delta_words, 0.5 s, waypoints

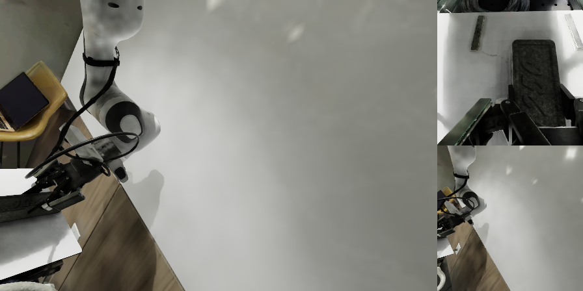R -215 458 429, -34 75 -56, -84 3 55, 49. Camera 537, 16 24 96, 84 -55 0

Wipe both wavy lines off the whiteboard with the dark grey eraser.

R left 4 down 1 away 4 tipaway 1 cw 1 tipleft 2 close 40
